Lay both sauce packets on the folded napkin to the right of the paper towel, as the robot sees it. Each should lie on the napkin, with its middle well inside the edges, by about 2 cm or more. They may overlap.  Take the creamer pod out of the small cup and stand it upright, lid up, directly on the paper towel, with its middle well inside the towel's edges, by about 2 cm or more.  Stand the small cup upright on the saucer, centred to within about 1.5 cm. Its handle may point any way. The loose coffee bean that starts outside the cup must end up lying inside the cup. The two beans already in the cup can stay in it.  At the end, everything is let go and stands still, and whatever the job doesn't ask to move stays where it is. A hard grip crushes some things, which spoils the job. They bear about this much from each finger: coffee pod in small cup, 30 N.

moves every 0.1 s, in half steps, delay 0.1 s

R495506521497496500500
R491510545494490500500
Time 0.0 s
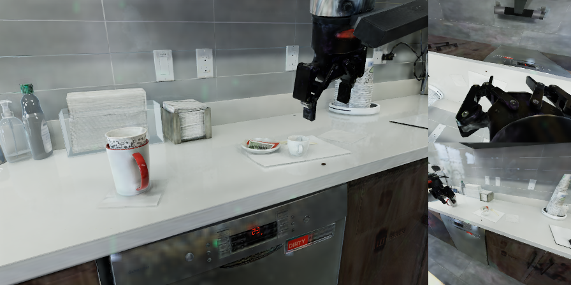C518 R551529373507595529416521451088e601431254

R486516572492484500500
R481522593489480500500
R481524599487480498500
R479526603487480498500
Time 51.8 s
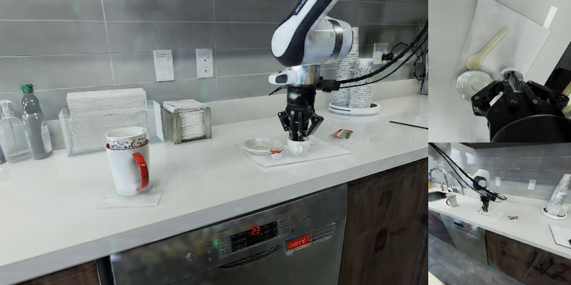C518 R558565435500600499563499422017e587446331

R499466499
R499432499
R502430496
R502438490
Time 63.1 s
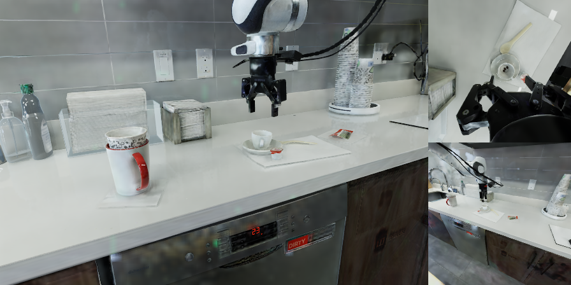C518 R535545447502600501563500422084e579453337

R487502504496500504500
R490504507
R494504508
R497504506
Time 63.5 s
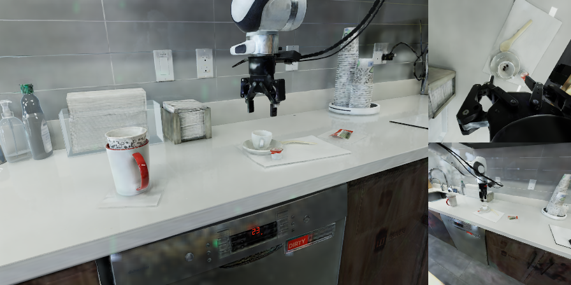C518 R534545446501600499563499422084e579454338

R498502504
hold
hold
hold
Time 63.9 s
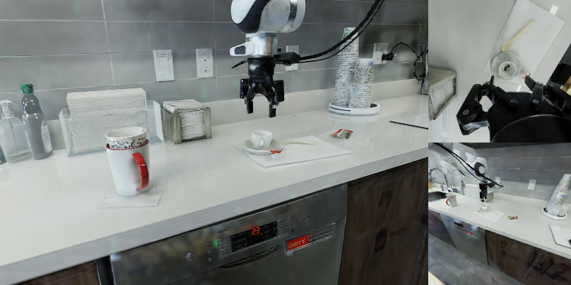C518 R533546447500600499562499422084e579455339

hold
R503500497
R503500497
R503500497
R503500497
R503500497
R503500497
R503500497
R503500497
R503500497
R503500497
R502500496
R502500496
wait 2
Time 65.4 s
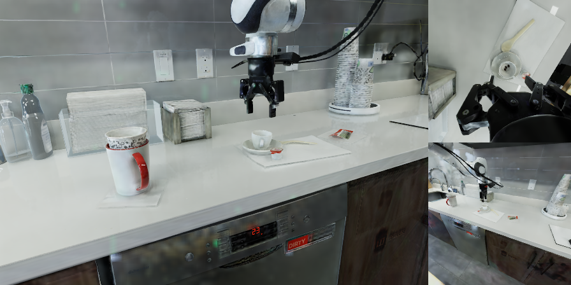C518 R533546447500600499563499422084e579455339

R501496499
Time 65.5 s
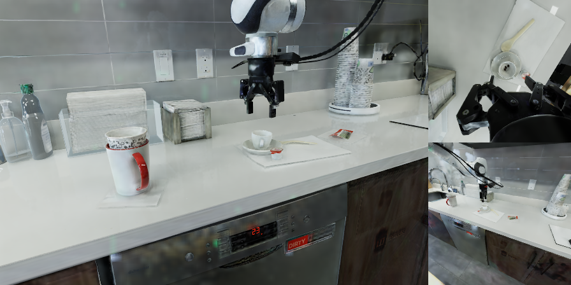C518 R533546447500600499563499422084e579455339

done
